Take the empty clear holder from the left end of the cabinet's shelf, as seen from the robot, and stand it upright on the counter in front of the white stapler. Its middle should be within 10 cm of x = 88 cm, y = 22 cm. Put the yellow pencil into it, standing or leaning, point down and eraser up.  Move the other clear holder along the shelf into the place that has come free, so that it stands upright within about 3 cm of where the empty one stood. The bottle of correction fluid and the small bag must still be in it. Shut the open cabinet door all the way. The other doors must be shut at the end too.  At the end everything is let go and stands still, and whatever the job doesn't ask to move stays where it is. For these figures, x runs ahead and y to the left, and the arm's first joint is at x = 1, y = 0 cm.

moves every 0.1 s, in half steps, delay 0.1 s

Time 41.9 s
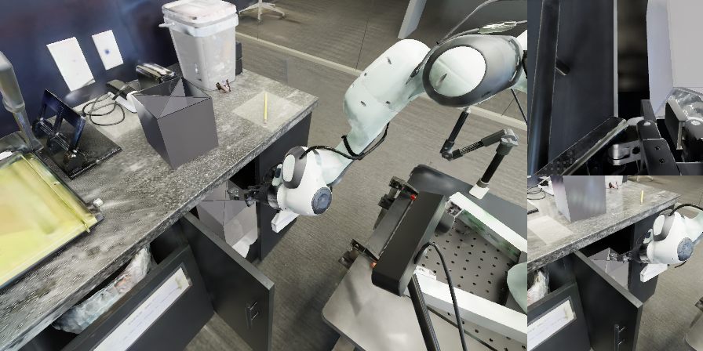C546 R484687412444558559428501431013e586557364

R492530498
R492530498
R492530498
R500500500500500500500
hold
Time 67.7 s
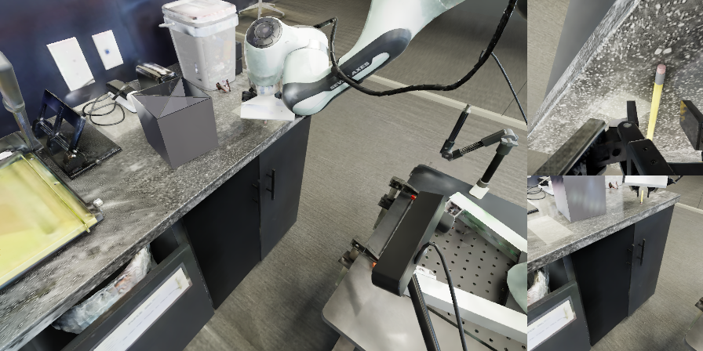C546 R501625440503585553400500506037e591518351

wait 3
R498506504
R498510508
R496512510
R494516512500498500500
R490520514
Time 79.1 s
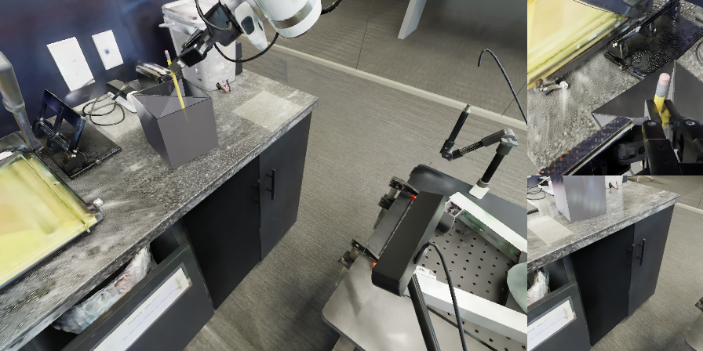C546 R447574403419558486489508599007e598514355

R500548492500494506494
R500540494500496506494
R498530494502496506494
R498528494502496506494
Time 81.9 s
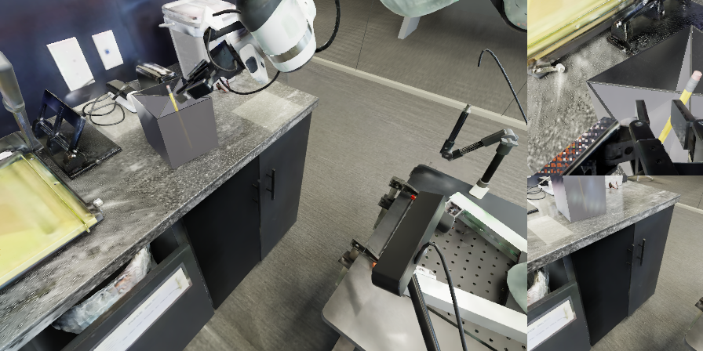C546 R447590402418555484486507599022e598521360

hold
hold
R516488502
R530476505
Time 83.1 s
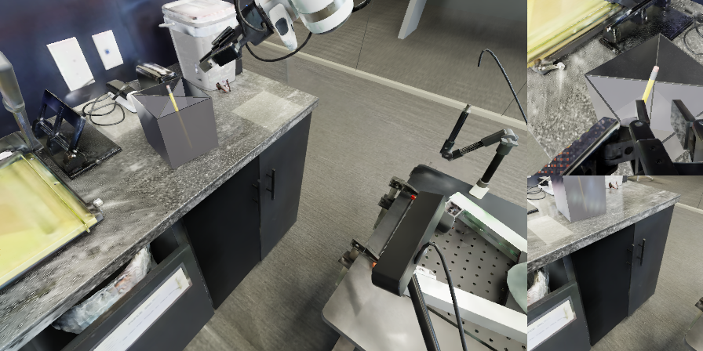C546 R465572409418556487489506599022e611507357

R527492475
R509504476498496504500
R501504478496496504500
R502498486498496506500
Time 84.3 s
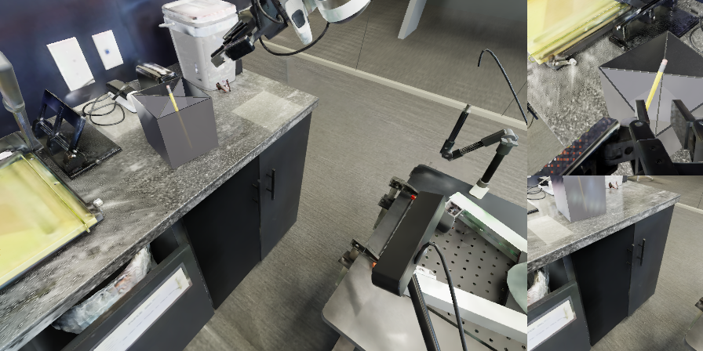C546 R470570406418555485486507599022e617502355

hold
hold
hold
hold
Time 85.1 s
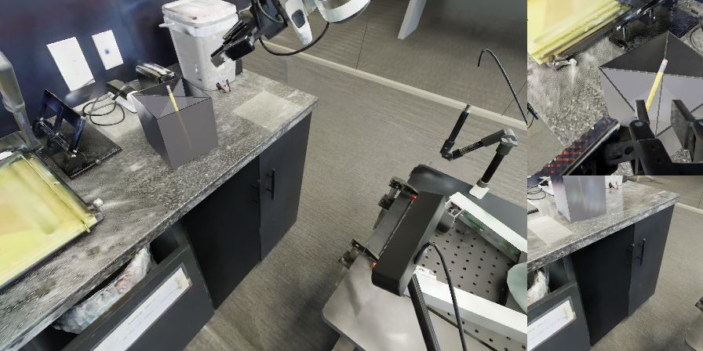C546 R470570406418555485486507599022e617502355

hold
hold
hold
hold
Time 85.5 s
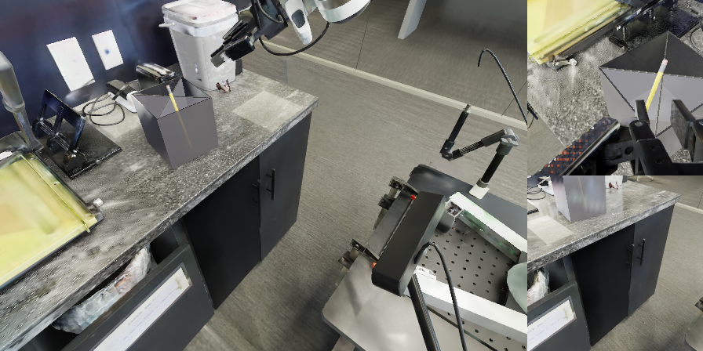C546 R470570406418555485486507599022e617502355

done
